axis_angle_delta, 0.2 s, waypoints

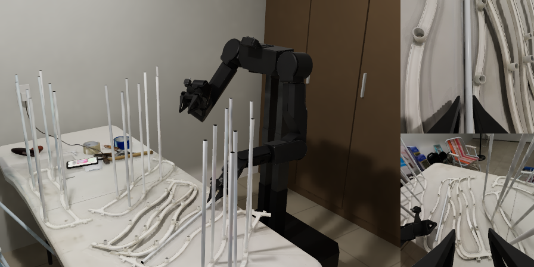R 422 -48 371, 77 42 -48, 46 -89 -4, 42. L 460 212 41, 62 -9 -78, 38 -83 40, 16. Camera 1376 1486 921, -53 -78 -34, -83 56 0

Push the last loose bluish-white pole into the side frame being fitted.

right position: -0.4 0.8 1.6; rotation: 0.35 -0.56 0.75 2.6; gripper: 4.2
left position: 0.2 -1.5 0.1; rotation: -0.78 -0.62 -0.04 2.0; gripper: 1.6
